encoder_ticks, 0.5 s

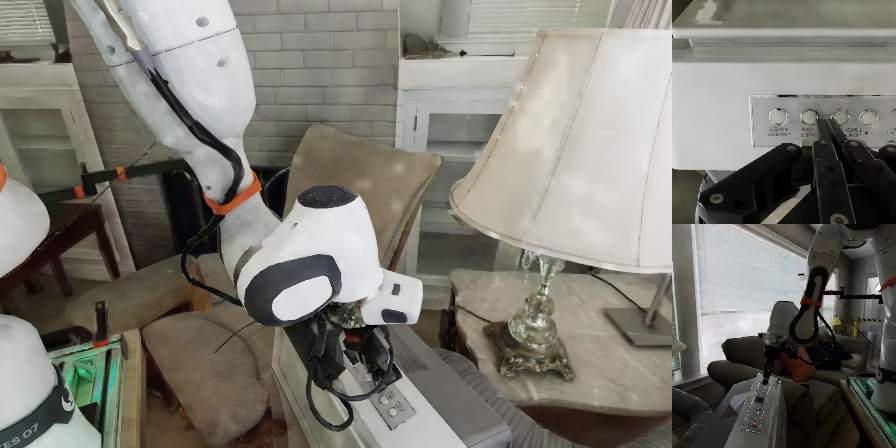R joints -26 15 12 -151 -17 179 -1, 469 -86 286, 22 -2 -98, -4 100 -3, 0. Camera 240 -461 793, 35 82 -46, 91 -41 -2
1749,2217,2181,332,1852,4084,2039,0

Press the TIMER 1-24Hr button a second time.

1730,2247,2181,349,1847,4082,2014,0
